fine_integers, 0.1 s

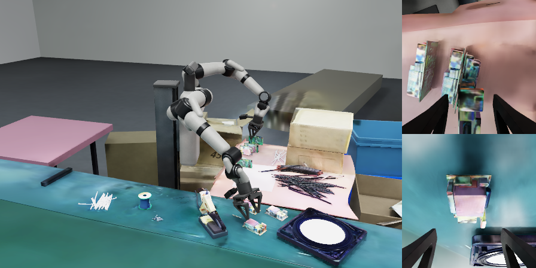R 373 -607 64, 33 -25 -91, 61 79 1, 66. L 384 213 102, -22 7 -97, 32 95 -1, 46. Base. Camera 320 -1876 863, -11 93 -34, 99 12 0
37313,-60732,6422,8884,25822,-1855,6633,38391,21307,10154,-4786,-28710,-480,4552,0,0,0

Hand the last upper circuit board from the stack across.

37275,-60738,6430,8894,25828,-1857,6802,38284,21331,9662,-4800,-28709,-469,4602,0,0,4
